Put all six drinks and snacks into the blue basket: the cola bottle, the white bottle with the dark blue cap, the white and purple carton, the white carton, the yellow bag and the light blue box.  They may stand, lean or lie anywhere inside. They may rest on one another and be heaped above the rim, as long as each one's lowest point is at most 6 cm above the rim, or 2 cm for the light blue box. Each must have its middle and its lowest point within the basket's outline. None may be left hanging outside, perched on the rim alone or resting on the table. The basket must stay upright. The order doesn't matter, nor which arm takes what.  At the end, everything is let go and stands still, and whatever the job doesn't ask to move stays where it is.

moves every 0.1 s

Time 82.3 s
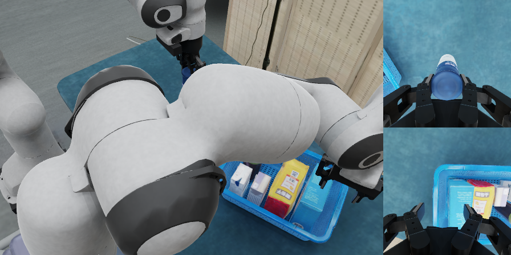C551 R589679340500600499414501552066e486573296 L499672439500600500444501583042e397567393

R507500474 L524485503
R506501475 L525485502
R504501479 L528484500
R504502481 L531481498501501501490
R504501485 L527483498
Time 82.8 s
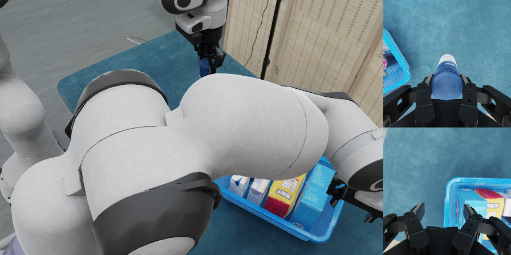C551 R592679329500600499414501552066e486572294 L512665439500600500446500584042e404568399

R503501488 L526483497
R502501492 L527482495500501500490
R502501492 L531478494
R501502494 L521485495
R500502497 L518487494
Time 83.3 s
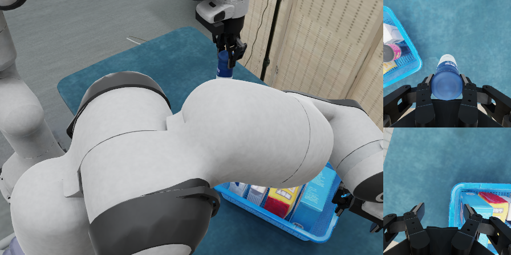C551 R593679324500600499414501552066e486572293 L525656437500600499447501585042e412571404

R499501502 L522485491500501501490
R500501502 L530478487
L521484492
L517487492
L519485488501501500490
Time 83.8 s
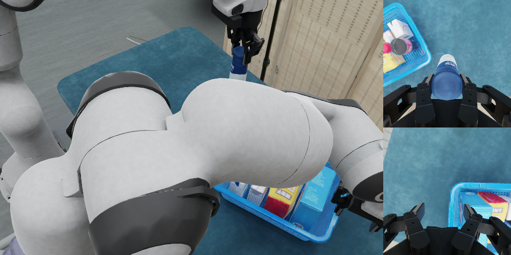C551 R593679324500600499414500552066e486572293 L536648432500600499448501586042e418575407

L527478481
L517485488
L513489491
L515488488500500501490
L521486479
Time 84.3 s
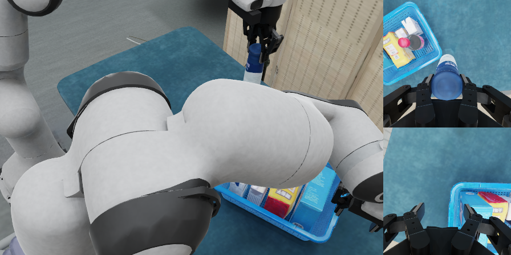C551 R593679324500600500414500552066e486572293 L545641424500600499449501586042e426579408

L521488477501501501490
L518496480
L517499480
L516502478
L516502477
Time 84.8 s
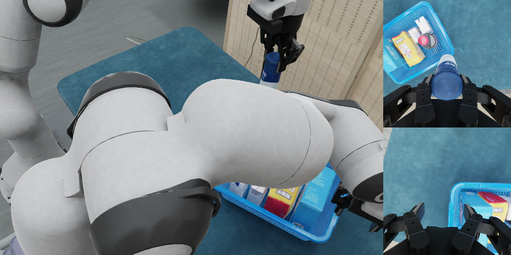C551 R593679324500600500414500552066e486572293 L554640412499600500450500587042e435585406

L515503477500500500490
L514503476
L513504476
L511503477
L507502486
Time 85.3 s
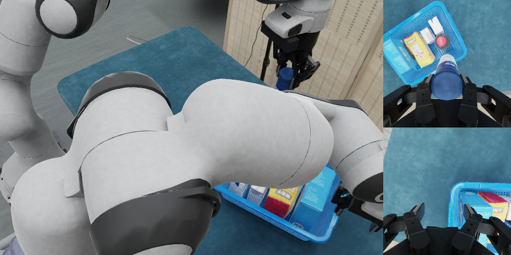C551 R593679324500600500414500552066e486572293 L560642401499600499451500587042e441590404

L505502489501500500490
L505503490
L506504486
L506504488
L504501496
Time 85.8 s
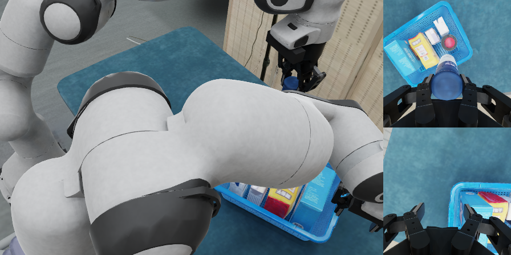C551 R593679324500600500414500552066e486572293 L562644395499600500451500587042e444592402

L502501498
L501503496
L502505493
L503505493
L503505495
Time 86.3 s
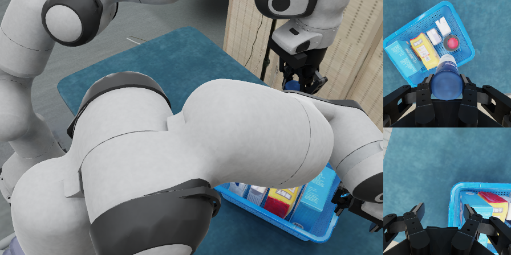C551 R593679324500600500414500552066e486572293 L563645392499600500451500587042e444593401

L502502498
hold
hold
hold
hold
hold
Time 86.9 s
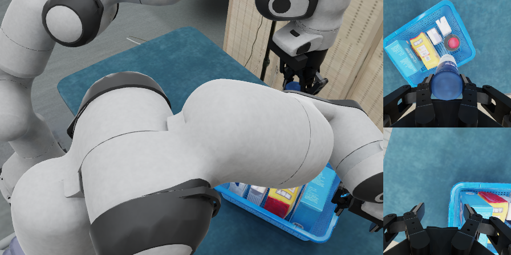C551 R593679324500600500414500552066e486572293 L563646392499600500451500587042e445593401

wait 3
L500509500
L500518499
L501527499
L500528500
L500526501
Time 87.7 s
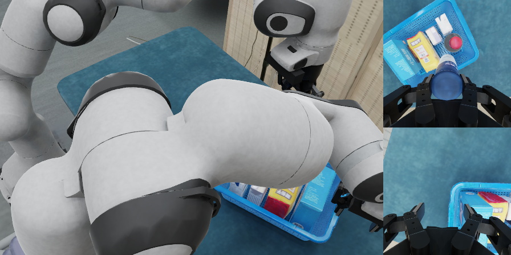C551 R593679324500600500414500552066e486572293 L564655392499600500451500587042e445593402

L499526500
L500526500
L500527499
L500527500
L500527500
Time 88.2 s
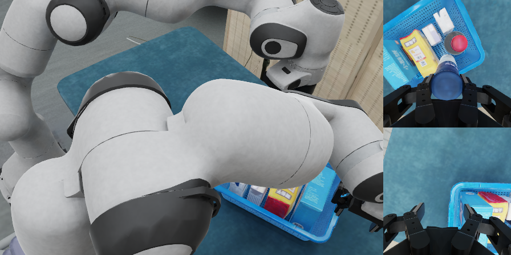C551 R593679324500600500414500552066e486572293 L564670391499600500451499587042e445594403

L500527500
L500527500
L500527500
L500526500
L500526500
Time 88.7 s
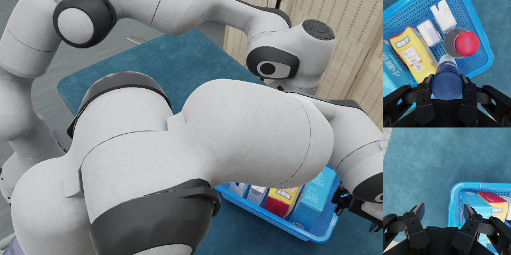C551 R593679324500600500414500552066e486572293 L564684391499600500451500587042e447597404

L500527500
L500525500
L501523500
L500516500
L500511500
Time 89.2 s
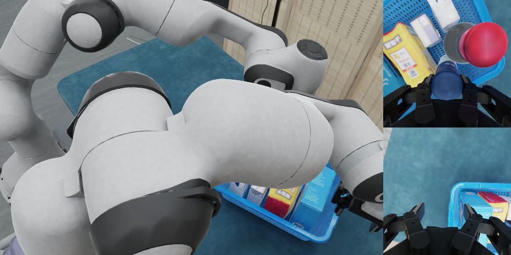C551 R593679324500600500414500552066e486572293 L564695390499600500451500587042e449600405

L499504501500501500514
L500501501500501500514
L500491501500500500514
L499481501500500500508
L498465500
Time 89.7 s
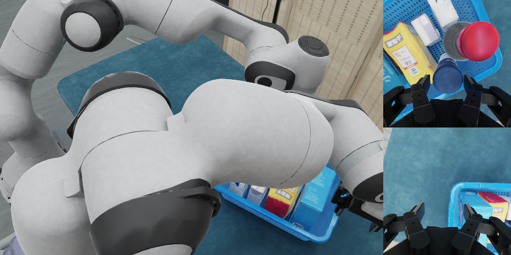C551 R593679324500600500414500552066e486572293 L564690391500600501451499587056e449599405

L497456499
L498457500
L498463500
L498476499
L498484500
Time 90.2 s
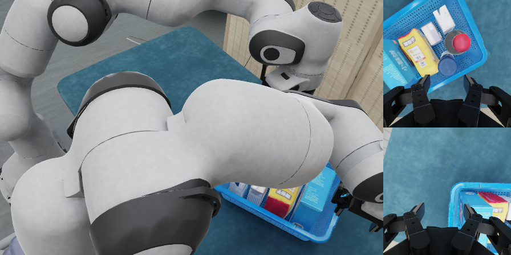C551 R593679324500600500414500552066e486572293 L564671391500600501451499587056e445594403

L498494500
hold
hold
hold
hold
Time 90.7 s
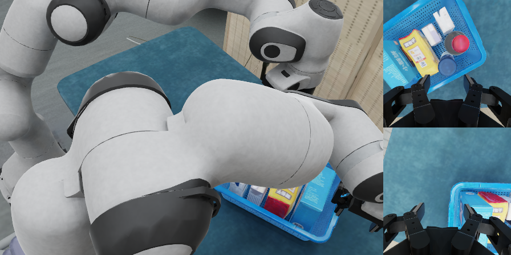C551 R593679324500600500414500552066e486572293 L564671391499600500452499587056e445594403

hold
hold
hold
hold
hold
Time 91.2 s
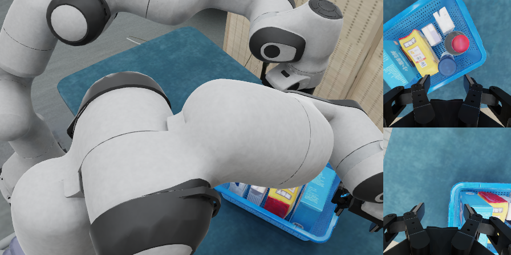C551 R593679324500600500414500552066e486572293 L564671391499600500452500587056e445594403

hold
hold
hold
hold
hold
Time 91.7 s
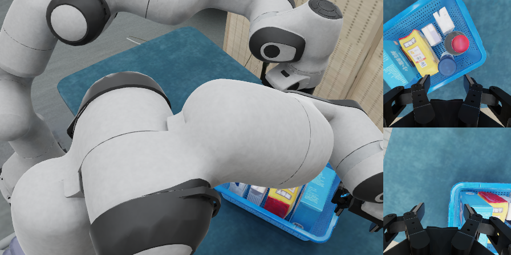C551 R593679324500600500414500552066e486572293 L564671391499600500452500587056e445594403

done
